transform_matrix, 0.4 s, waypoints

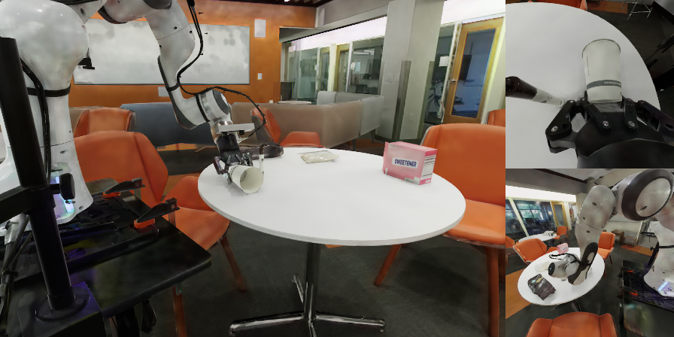R 539 39 15, -17 -65 -74, -97 26 -1, 66. Camera -80 -704 366, 64 70 -30, 74 -67 0
matrix: -0.197 -0.966 -0.170 0.539 -0.710 0.260 -0.654 0.039 0.676 -0.008 -0.737 0.015; gripper: 0.066

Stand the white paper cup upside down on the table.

matrix: -0.221 -0.968 -0.116 0.527 -0.851 0.250 -0.461 0.018 0.476 -0.003 -0.880 0.063
